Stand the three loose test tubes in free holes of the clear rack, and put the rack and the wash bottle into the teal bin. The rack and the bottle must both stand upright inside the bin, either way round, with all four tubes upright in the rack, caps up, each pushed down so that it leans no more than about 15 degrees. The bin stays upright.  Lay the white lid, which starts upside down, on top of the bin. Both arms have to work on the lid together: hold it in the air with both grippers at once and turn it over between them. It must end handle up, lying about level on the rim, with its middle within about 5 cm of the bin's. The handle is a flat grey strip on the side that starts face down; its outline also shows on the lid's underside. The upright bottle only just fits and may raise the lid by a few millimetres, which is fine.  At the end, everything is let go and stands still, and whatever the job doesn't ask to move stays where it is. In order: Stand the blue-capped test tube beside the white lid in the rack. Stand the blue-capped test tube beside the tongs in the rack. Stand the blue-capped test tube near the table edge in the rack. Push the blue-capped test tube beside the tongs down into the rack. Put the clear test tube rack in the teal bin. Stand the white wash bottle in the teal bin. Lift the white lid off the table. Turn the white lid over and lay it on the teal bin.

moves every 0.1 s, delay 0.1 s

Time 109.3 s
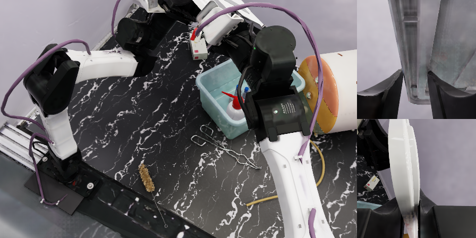C558 R523615385460493591564426522013 L513627425560425529545501411036

R500504500 L500501501500499500522
R499497500 L501502501
R497494500 L501502501
R497494500502499502490 L501502502
R497494500 L501502501
R497494500 L501502501
R497494500 L501502501
R497494500 L494511500496499507500
R498494500 L488521498493499514500
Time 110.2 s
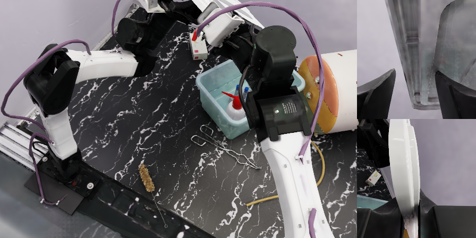C558 R524618385461497592563426524014 L513627424559425529546501411058

R498494499 L487532497490500521500
R500492499503500500490 L488538494488503525500
R508502499506500495490 L490543496489505525500
R514516501508500491490 L495553497488508526500
R518526502509499488490 L498557497488509525500
